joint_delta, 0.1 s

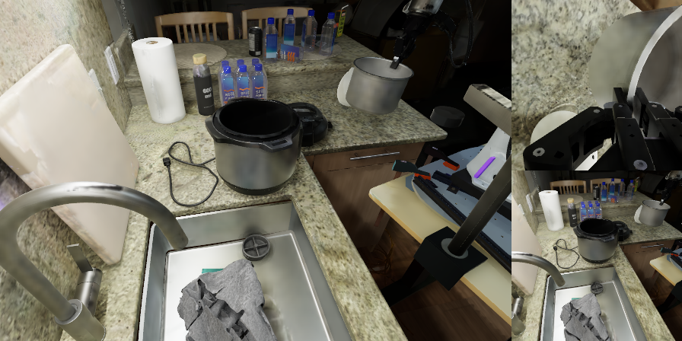R joints 7 -3 -20 -138 24 123 -42, -21 -436 209, 36 11 -93, 89 24 38, 10. Camera 852 241 555, -33 -69 -64, -90 43 -1

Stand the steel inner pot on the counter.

R501559499482544567445490
